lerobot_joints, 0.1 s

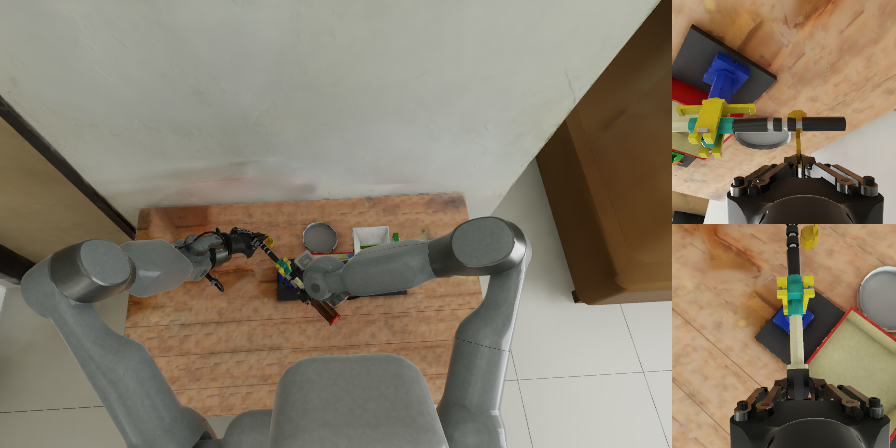R joints 48 73 -98 108 145 -25 37, 412 43 112, 20 19 -96, 67 -74 -1, 25. L joints 120 63 -37 -97 67 20 -11, 573 162 141, 48 -51 -71, 73 68 1, 5. Camera 48 -18 1272, 44 -2 -90, -4 -100 0
{"right_j1.pos": 47.6, "right_j2.pos": 72.9, "right_j3.pos": -98.3, "right_j4.pos": 108.3, "right_j5.pos": 145.3, "right_j6.pos": -24.5, "right_j7.pos": 36.5, "right_grip.pos": 28, "left_j1.pos": 120.3, "left_j2.pos": 63.3, "left_j3.pos": -36.9, "left_j4.pos": -97.0, "left_j5.pos": 66.9, "left_j6.pos": 19.9, "left_j7.pos": -11.4, "left_grip.pos": 6}

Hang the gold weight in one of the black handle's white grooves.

{"right_j1.pos": 47.6, "right_j2.pos": 72.9, "right_j3.pos": -98.3, "right_j4.pos": 108.3, "right_j5.pos": 145.3, "right_j6.pos": -24.5, "right_j7.pos": 36.5, "right_grip.pos": 0, "left_j1.pos": 119.8, "left_j2.pos": 63.0, "left_j3.pos": -36.3, "left_j4.pos": -97.2, "left_j5.pos": 67.9, "left_j6.pos": 20.6, "left_j7.pos": -11.9, "left_grip.pos": 0}
